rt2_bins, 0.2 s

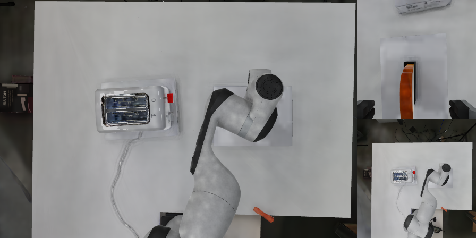R 500 -232 275, -16 0 -99, 99 1 -16, 78. Camera 481 -64 1558, -2 6 -100, 2 -100 -6

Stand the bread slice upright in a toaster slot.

0 124 122 121 128 128 128 0
